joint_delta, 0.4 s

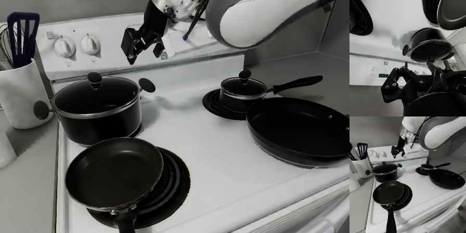R joints 22 21 8 -97 -33 154 41, 708 377 221, 64 13 -76, -20 98 0, 72. Camera 201 574 390, 74 -41 -54, -49 -87 -2

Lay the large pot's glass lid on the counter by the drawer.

R653693403794464383634501
